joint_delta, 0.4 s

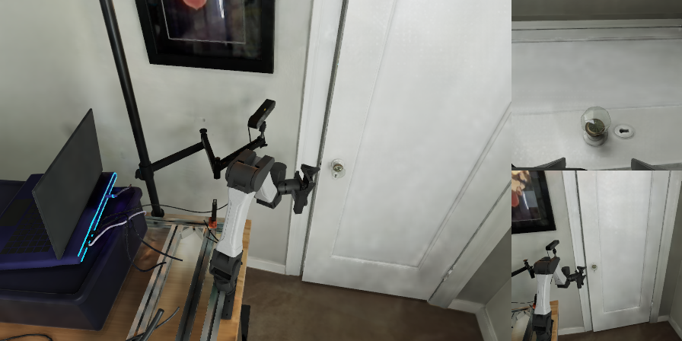R joints 67 117 49 61 49 97, 425 -290 125, 31 -95 -8, 0 9 -100, 74. Camera -514 -141 892, 78 7 -62, 9 -100 0

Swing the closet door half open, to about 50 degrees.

R478603647491533466500
